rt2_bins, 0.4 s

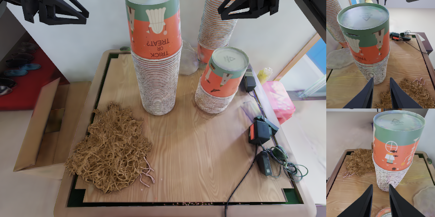R 597 -123 434, -5 86 -51, 100 6 0, 26. L 580 213 435, 5 -86 -50, -100 -6 0, 25. Base. Camera 220 24 609, 52 0 -85, 0 -100 0

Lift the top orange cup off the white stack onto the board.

0 136 134 119 125 127 127 190 136 121 119 132 128 130 191 128 128 128
